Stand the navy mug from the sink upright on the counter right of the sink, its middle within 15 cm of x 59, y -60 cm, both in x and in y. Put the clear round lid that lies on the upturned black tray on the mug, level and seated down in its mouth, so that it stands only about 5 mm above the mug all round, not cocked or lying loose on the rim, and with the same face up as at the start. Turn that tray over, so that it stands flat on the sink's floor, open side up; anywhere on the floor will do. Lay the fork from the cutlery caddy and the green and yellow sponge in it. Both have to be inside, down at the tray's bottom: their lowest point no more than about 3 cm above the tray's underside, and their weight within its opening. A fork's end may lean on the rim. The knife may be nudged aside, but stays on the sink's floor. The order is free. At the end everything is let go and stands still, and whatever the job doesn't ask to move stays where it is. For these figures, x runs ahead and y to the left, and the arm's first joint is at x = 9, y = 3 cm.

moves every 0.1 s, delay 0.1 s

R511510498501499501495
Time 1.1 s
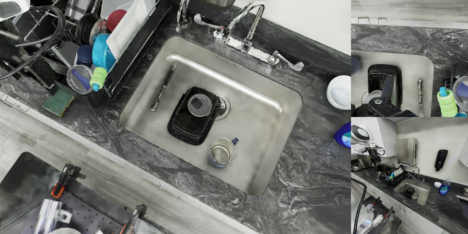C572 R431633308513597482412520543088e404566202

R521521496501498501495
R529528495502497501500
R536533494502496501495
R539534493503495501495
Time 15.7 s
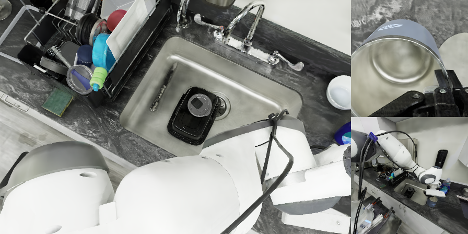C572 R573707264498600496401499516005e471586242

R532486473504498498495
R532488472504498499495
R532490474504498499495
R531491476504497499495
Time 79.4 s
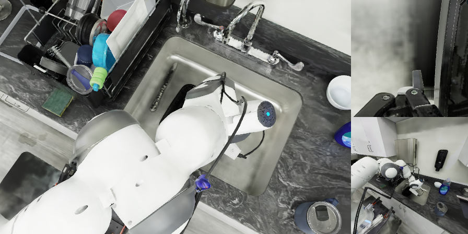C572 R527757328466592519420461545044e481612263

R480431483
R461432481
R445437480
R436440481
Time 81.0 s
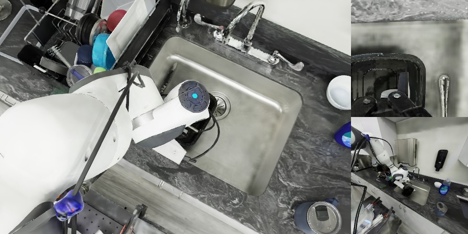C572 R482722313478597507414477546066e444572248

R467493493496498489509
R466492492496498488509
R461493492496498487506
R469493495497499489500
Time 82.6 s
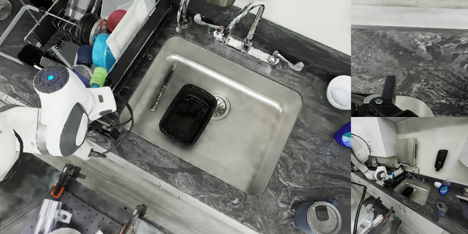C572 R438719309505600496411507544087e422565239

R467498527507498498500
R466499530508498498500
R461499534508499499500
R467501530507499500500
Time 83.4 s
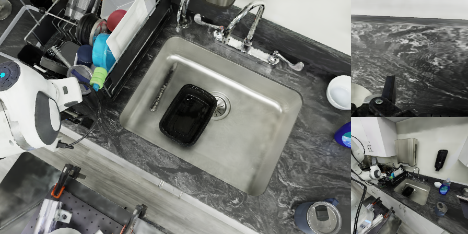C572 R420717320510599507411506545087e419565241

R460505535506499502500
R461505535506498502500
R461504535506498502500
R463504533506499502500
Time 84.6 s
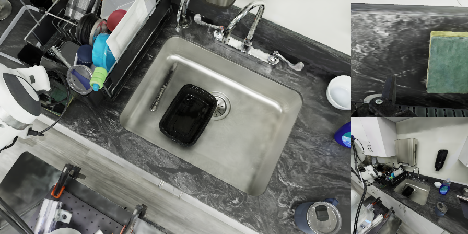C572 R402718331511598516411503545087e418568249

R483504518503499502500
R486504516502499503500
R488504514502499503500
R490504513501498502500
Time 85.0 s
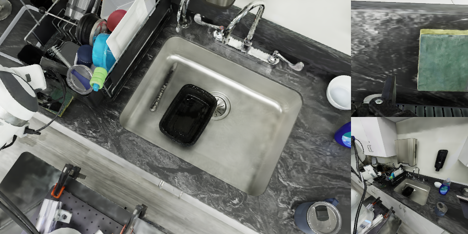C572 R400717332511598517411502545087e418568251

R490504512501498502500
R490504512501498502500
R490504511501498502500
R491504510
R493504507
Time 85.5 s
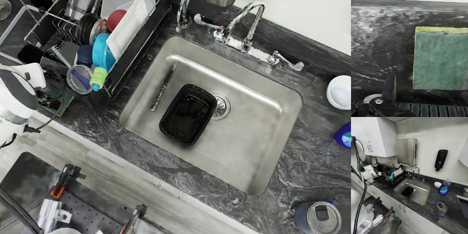C572 R398718334510598517410502544087e418569252

R495502504
R498501502
hold
R500498499
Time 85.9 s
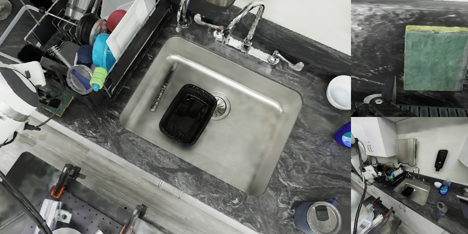C572 R397719336509598518410500543087e419570254

R501498499
R501498499
R501498498
R501498498
R501498498
R501498498
R502498499
R502498499
R502498499
R502498498
R501498498
R501499498
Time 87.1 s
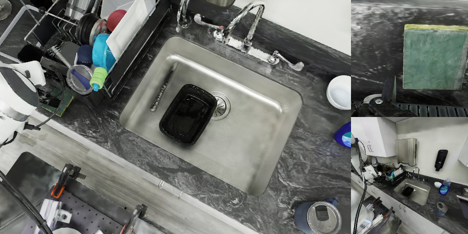C572 R397719336509598518410500543087e419570254

R501499498
hold
hold
hold
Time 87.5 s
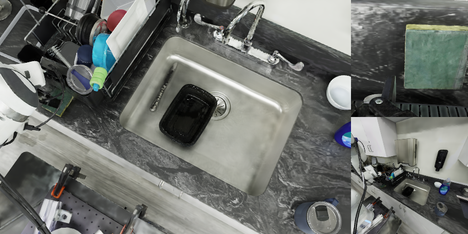C572 R397718335509598518410500543087e419570254

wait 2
R501513503
R502523505500501500500
R502525505
R499531508
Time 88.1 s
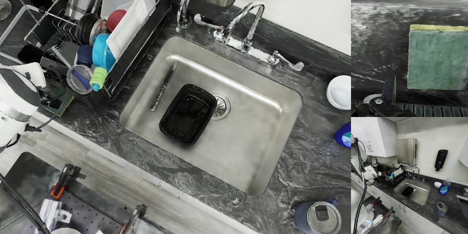C572 R399720335510598519410501543087e419570255

R497532511
R496531513
R496529513
R497524512
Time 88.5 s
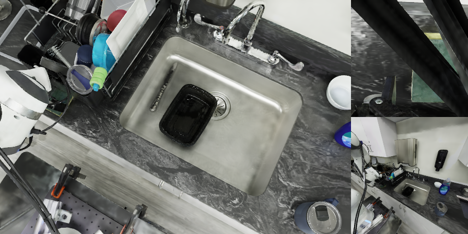C572 R399726335510598518410501544087e420573260

R497522512
R497520511
R498520511
R498520510
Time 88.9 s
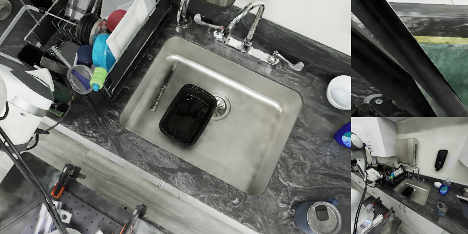C572 R399729336510598518410501544087e420575264

R498520510
R498517509
R497515509
R497512508
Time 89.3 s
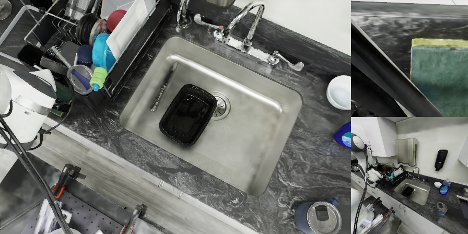C572 R399732337510598518410501544087e420577266

R497511508
R498510507
R498510507
R498510506
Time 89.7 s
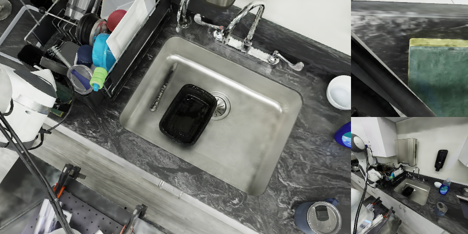C572 R399733337510598518410501544087e419578268

R498508504
R499505503
hold
hold
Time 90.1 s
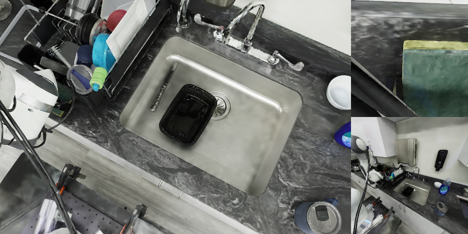C572 R398735339509598518410500544087e419579270

R501497500
R501497499
R501497499
R501497499
R501497498
R501497498
R501497498
R501497498
R501497498
R501497498
R501498498
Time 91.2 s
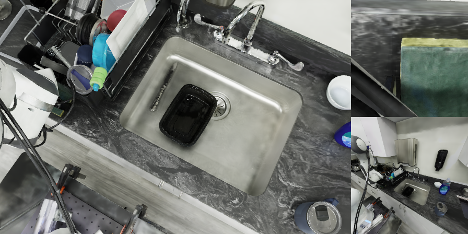C572 R398735339509598518410500544087e419579270

R501499497
R500500497
R500500498
hold
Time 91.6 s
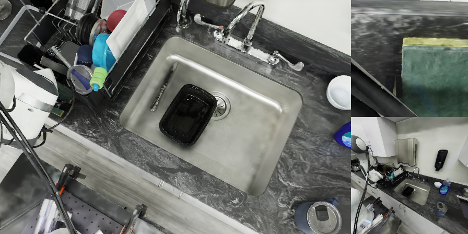C572 R399734338509598518410500544087e419579270

hold
hold
R500500500500500500460
R500500500500500500460
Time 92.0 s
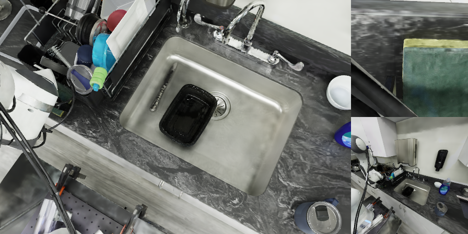C572 R399734338509598518410500544084e419579270

R500500500500500500460
R500500500500500500460
R500501500500500500460
R500501500500500500460
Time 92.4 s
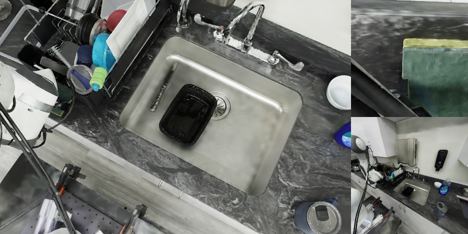C572 R399734338509598518410500544066e419579269

R500501500500500500460
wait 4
R499486497
R497471495
R508457483499501501490
R522448471497501500490
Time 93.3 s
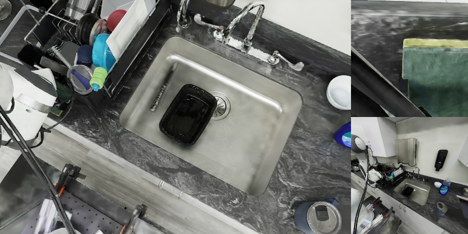C572 R397730338507598518411498545066e420576265

R537459463496501500490
R545472459496500499490
R548485459496500499490
R535492469497500500490
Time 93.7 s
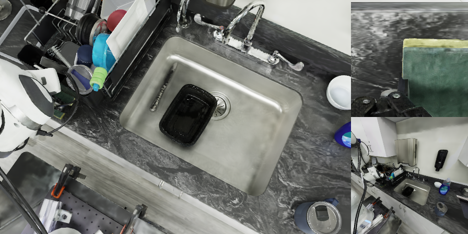C572 R409721329507599515412499547066e422569253

R531496472497500501490
R529496475497500502490
R533497473497500502490
R526496480
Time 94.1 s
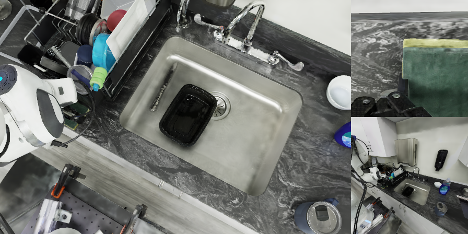C572 R419721321506599510413501549066e422567247

R528496479499499502490
R529496478499499502490
R534496475499499502490
R528496480
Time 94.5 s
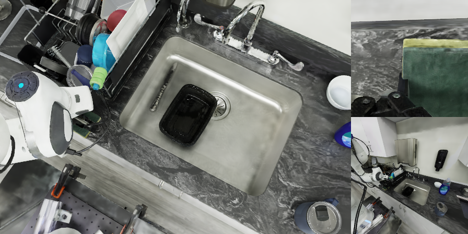C572 R429721315505600507414500550066e423566243

R531496481499499501490
R534496481499500502490
R540497479498500502490
R533497483
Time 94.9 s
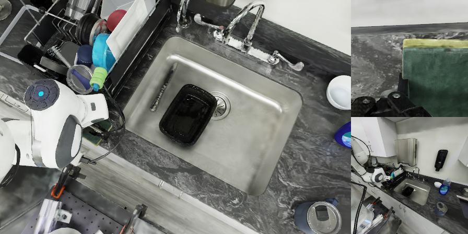C572 R439721309503600506414500551066e423565240

R535498489
R538498495498499501490
R544499498497500502490
R536499501497500502490
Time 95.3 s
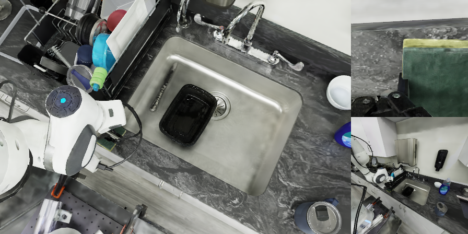C572 R450721306503600505415500552066e425565239

R537501511498499502490
R537504519498498502490
R541507525498498503490
R534508522497498503490
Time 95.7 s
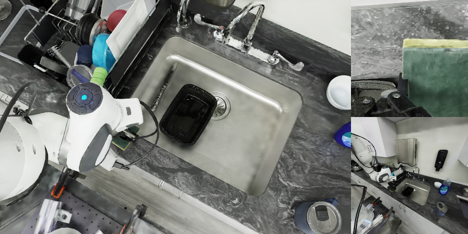C572 R460719309504600505415501553066e429566240

R537510524497498503490
R538511526498497502490
R543511529498497502490
R535510524498497502490
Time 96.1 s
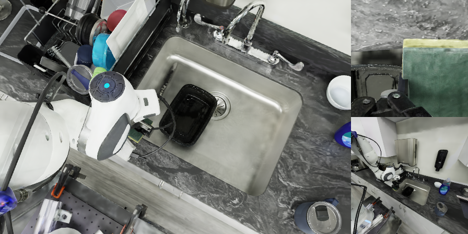C572 R470720315503600505416500554066e434568245

R537511525498497502490
R538511526498497502490
R543511529498497502490
R535510524498497502490
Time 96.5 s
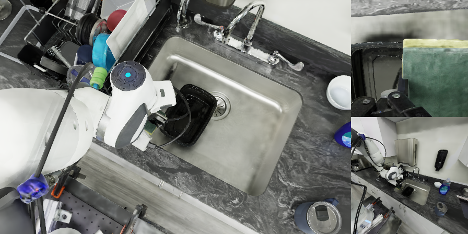C572 R480721321503600505415500553066e440571250

R537511525498498502490
R539512526498498502490
R543511529498497502490
R536511524498497502490
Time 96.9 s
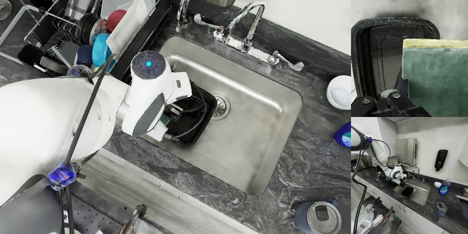C572 R490721327503600504416500554066e445575254

R537515525498497502490
R538519526498497502490
R541521529499497502490
R534519524499497502490
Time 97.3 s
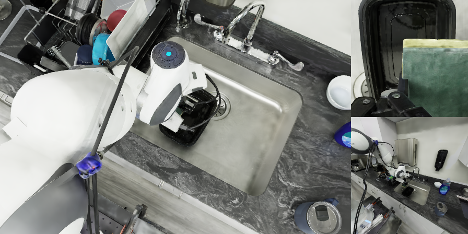C572 R499723333503600504416500554066e451579258

R531528523499497501490
R529536521500497501490
R529544522501497500490
R524538520
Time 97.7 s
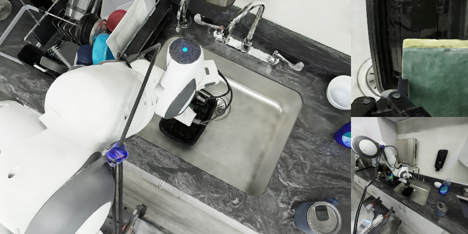C572 R507729338503600505416500554066e456586263

R520543518502497499490
R517548517503497499490
R515553516503497498490
R513545513503497499490
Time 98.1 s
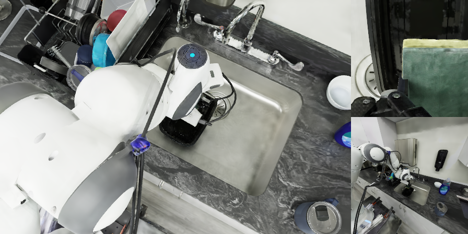C572 R511739341504600507415500553066e461593268

R512548512503497498490
R511549512503498498490
R511547512502498498490
R509546511501498499490
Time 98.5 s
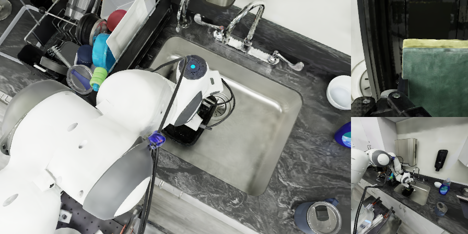C572 R512751342505599509416500554066e466602272

R508542510501497499490
R507537510501497499490
R506532509501497499490
R505527508501497499490
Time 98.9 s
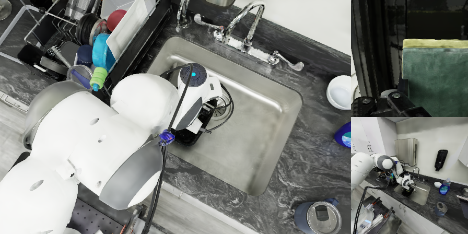C572 R513760342505599509416499554066e468608275

R505523508500497498490
R505521507500497498490
R505520507
R504520507
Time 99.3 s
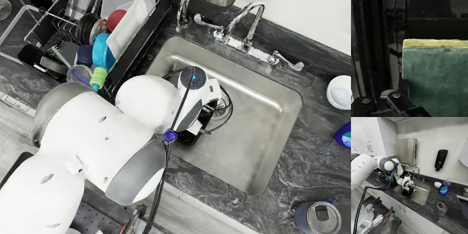C572 R513764343505599509415499553066e469612276

R504520506
R504518506
R504515506
R504512506
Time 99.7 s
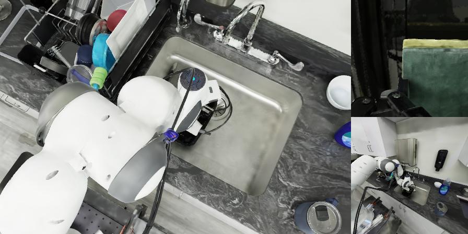C572 R513766343505599509415499553066e469614277

R504510506
R503510506
R503509505
R502507503
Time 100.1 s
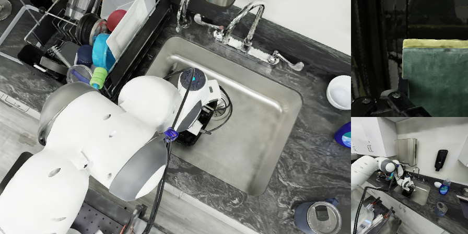C572 R514768344506599510415500552066e469616278

R501504502
hold
hold
hold
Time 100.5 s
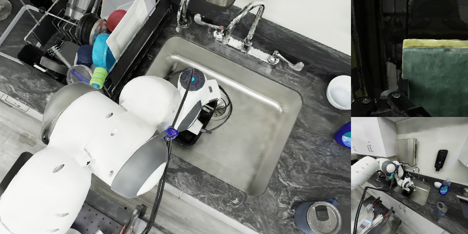C572 R514769345507599510414501551066e470617279

R499498499
R499499499
R499499499
R499499499
R499499499
R499499499
R499499499
R499499499
R499499499
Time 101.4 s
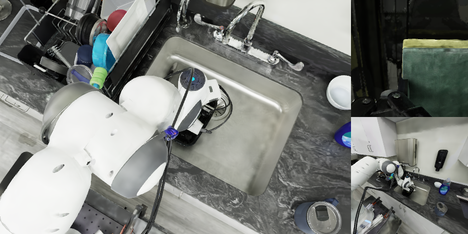C572 R515769345506599510414500551066e470617279

R499499499
R499499499
R499499499
R499499499
R499499499
R499499499
R499499499500500501518
R499499499500500501518
R499499499500500501518
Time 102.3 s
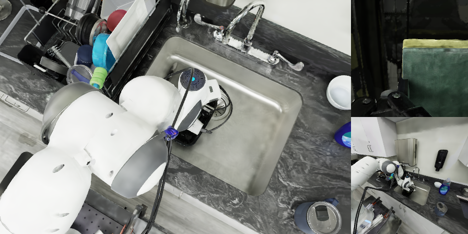C572 R515769345506599510414500551072e470617279

R498499499500500501511
R498499499
R498499499
R498499499
